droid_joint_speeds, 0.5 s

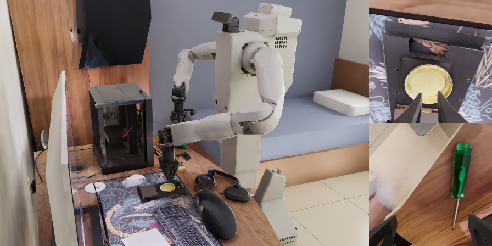R joints -41 -75 78 134 31 -13 74, 294 -241 122, 0 0 -100, 65 76 0, 79. L joints 55 57 -82 -96 -35 -40 69, 521 268 66, -4 2 -100, -11 99 2, 17. Camera 976 1695 883, -33 -88 -34, -94 35 0

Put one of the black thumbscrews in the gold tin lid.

[0.00, 0.00, 0.00, 0.00, 0.00, 0.00, 0.00, 0.11, 0.01, -0.35, -0.07, -0.12, -0.14, 0.03, 0.10, 0.73]
